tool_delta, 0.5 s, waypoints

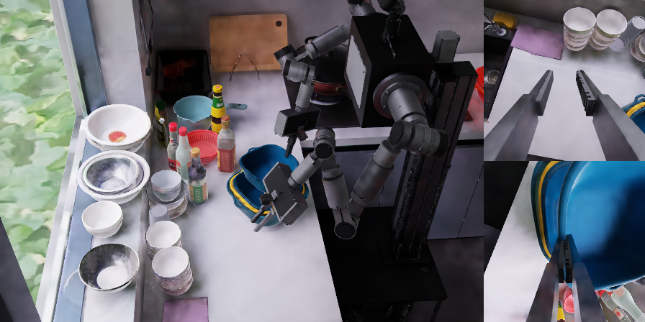R 160 1364 1562, -20 97 -16, -77 -25 -58, 2. L 41 1273 1154, -56 82 -11, -27 -6 96, 27. Base. Camera 1569, 0 67 75, 100 0 0

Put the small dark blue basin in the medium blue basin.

R513482571503498502498 L500500500500500500501 B500500500
